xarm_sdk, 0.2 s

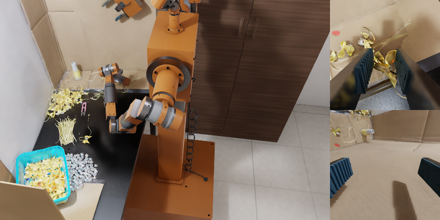R 376 -366 426, 78 -1 -63, 63 2 78, 88. L 332 -253 54, -10 -66 -75, -96 27 -10, 27. Camera -106 989 1196, 10 -67 -74, -99 -14 0
right.set_servo_cartesian([375.6, -366.1, 425.7, 128.8, 1.3, 90.0])
right.set_gripper_position(850)
left.set_servo_cartesian([331.5, -253.3, 54.1, -172.1, -41.1, -110.8])
left.set_gripper_position(263)

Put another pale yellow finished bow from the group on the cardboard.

right.set_servo_cartesian([375.6, -366.1, 425.8, 128.8, 1.3, 90.1])
left.set_servo_cartesian([293.7, -296.0, 72.9, -176.7, -46.9, -104.2])
left.set_gripper_position(210)
